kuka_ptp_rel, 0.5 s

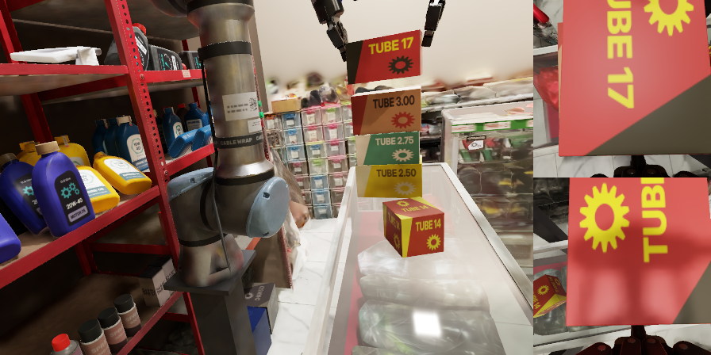R joints -47 -84 -84 -89 100 -36, 422 -117 447, 4 27 -96, 99 -17 0, 0. L joints -101 -93 -73 -104 74 88, 457 92 446, -4 -27 -96, -99 16 0, 0. Camera -561 1 405, 89 35 -28, 32 -94 -15

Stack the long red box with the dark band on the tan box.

R: PTP_REL {A1 -1.59, A2 -2.45, A3 -1.56, A4 3.84, A5 0.08, A6 -2.51}
L: PTP_REL {A1 0.41, A2 -1.79, A3 -2.15, A4 4.00, A5 -0.05, A6 -0.75}
L: GRIP(0.3)
